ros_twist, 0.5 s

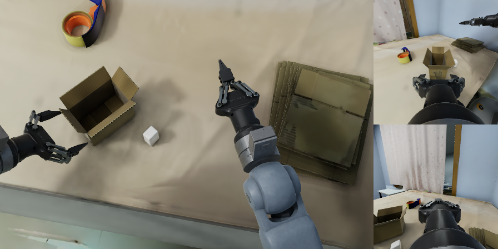R 601 56 234, 88 46 -13, 46 -89 0, 0. L 456 370 78, 62 -52 -59, -63 -78 2, 102. Camera 115 43 1167, 34 6 -94, 17 -98 0

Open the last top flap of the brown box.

right_twist: {linear: {x: 0.000, y: 0.000, z: 0.000}, angular: {x: 0.00, y: 0.00, z: 0.00}}
right_gripper: {position: 0.000}
left_twist: {linear: {x: -0.050, y: 0.041, z: 0.049}, angular: {x: 0.00, y: 0.00, z: 0.00}}
left_gripper: {position: 0.103}
